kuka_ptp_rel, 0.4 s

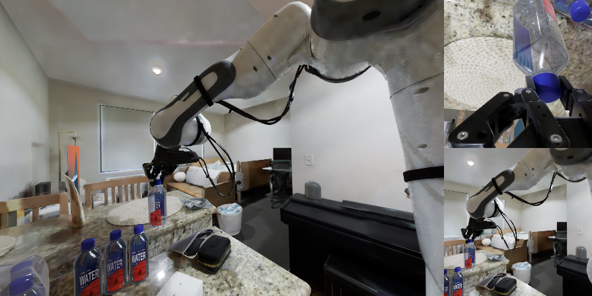R joints -12 7 22 -114 -6 151 5, 693 112 319, 50 7 -87, -15 99 0, 31. Camera 112 325 445, 70 -71 1, -71 -70 -2

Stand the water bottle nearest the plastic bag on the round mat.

PTP_REL {A1 1.59, A2 7.90, A3 -1.31, A4 11.09, A5 -3.00, A6 -3.53, A7 1.90}
GRIP(0.0)
